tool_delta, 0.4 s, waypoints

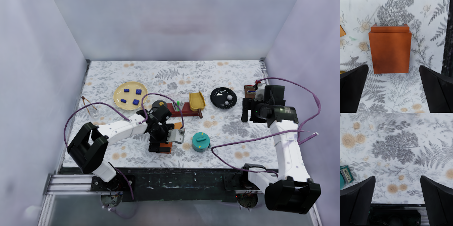R 346 778 420, 0 82 57, 100 1 -1, 72. L -63 910 349, 35 93 -9, -16 -4 -99, 82. Camera 968, -2 87 50, 100 2 0

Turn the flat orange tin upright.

R500500500500500500499 L496496500503498501501
